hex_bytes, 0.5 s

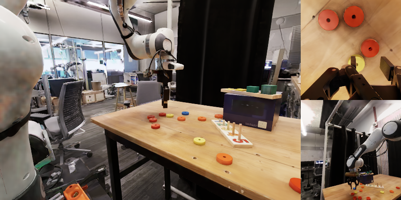R 64 173 714, -3 100 1, -5 -1 100, 41. Camera 231, -1 20 98, 100 3 0

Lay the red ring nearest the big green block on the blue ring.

88B8428987F0802817816
